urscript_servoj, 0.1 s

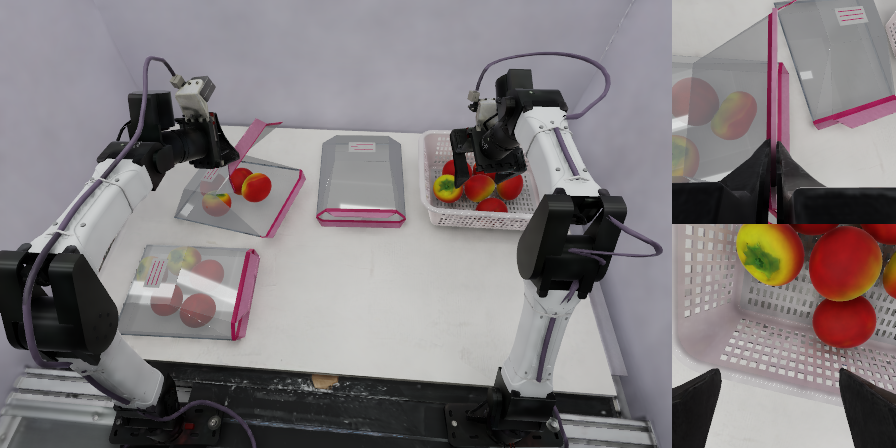R joints -3 120 117 -65 -7 -10, 459 -309 161, 38 11 -92, 15 -99 -6, 87. L joints -3 95 84 -21 24 -6, 465 202 242, 74 -45 -50, -34 -89 31, 3. Camera -129 -27 838, 57 3 -82, 1 -100 -3
servoj([-0.0462, 2.0871, 2.0386, -1.1345, -0.1196, -0.1733]) # right
rq_move(11) # right
servoj([-0.0567, 1.6584, 1.4614, -0.3701, 0.4141, -0.1089]) # left
rq_move(246) # left

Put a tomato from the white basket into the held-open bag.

servoj([-0.0987, 2.1632, 2.0572, -1.1702, -0.0718, -0.1614]) # right
rq_move(12) # right
rq_move(255) # left
